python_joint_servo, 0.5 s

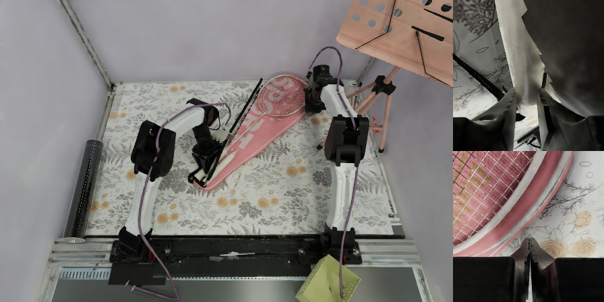R joints -2 144 126 -47 1 -2, 559 -317 26, 45 -1 -90, 1 -100 1, 0. L joints -26 134 105 -76 20 20, 299 108 22, -36 -21 -91, -62 -68 40, 24. Camera -175 -1 955, 51 3 -86, 1 -100 -3
right.servo_j([-0.029, 2.505, 2.201, -0.818, 0.018, -0.040])
right.gripper.move(0.000)
left.servo_j([-0.459, 2.330, 1.838, -1.331, 0.355, 0.346])
left.gripper.move(0.024)

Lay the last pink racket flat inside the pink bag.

right.servo_j([-0.030, 2.497, 2.197, -0.826, 0.016, -0.027])
left.servo_j([-0.453, 2.322, 1.844, -1.335, 0.349, 0.350])
left.gripper.move(0.035)
